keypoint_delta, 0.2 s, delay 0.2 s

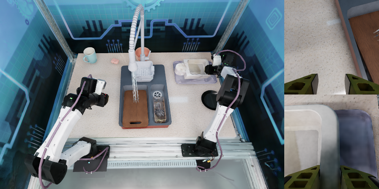R 461 868 712, -13 73 67, 99 12 6, 20. L -225 734 411, 14 82 55, 97 0 -25, 33. Camera 940, -1 86 50, 100 1 0

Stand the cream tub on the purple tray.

R517508507530501507491496502 L500500500504500499496500501
